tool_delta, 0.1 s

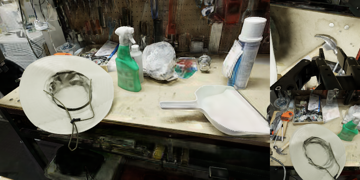R -555 275 611, 22 97 12, -96 20 18, 30. Camera 430, -5 57 82, 100 9 0

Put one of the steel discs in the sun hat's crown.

R504520546484506499499
